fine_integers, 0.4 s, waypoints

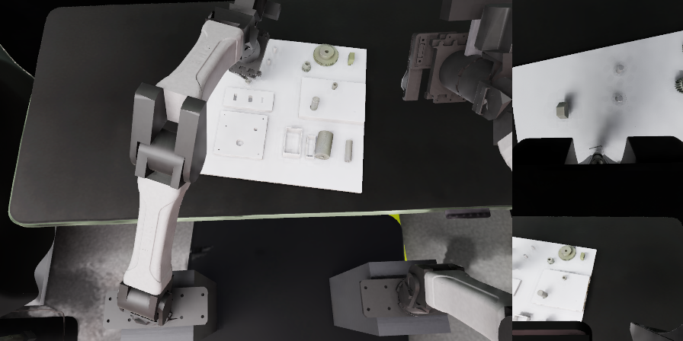R 342 -252 237, 75 0 -66, 1 -100 1, 74. L 504 56 38, 42 -15 -90, -37 -93 -1, 10. Camera -8 54 786, 35 -1 -94, -4 -100 0
34153,-25231,23672,28536,210,12904,7400,50412,5613,3775,29337,-5713,6922,1021

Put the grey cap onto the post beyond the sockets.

34140,-25230,23638,28544,216,12886,7400,50418,5619,3773,29303,-5684,6806,3040
